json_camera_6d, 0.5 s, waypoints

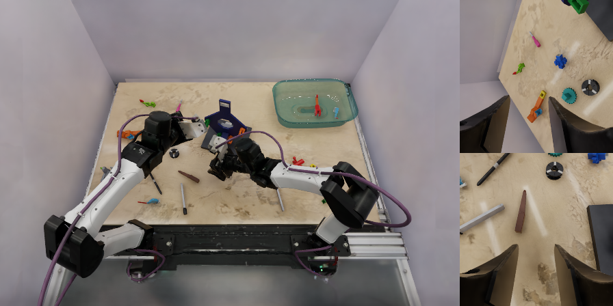R -63 45 929, -85 -9 52, 36 -81 46, 45. L -197 -94 875, 20 -48 85, 38 84 38, 47. Camera 954, 0 -48 -87
{"right": {"position": [-0.063, 0.045, 0.929], "rotation": [-0.386, -0.577, -0.720, 0.364, -0.812, 0.455], "gripper": 0.045}, "left": {"position": [-0.197, -0.094, 0.875], "rotation": [0.902, -0.251, -0.350, 0.383, 0.840, 0.385], "gripper": 0.047}}

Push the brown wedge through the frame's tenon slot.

{"right": {"position": [-0.080, 0.096, 0.952], "rotation": [-0.252, -0.586, -0.770, 0.482, -0.766, 0.425], "gripper": 0.046}, "left": {"position": [-0.197, -0.096, 0.873], "rotation": [0.902, -0.248, -0.353, 0.384, 0.835, 0.394], "gripper": 0.047}}
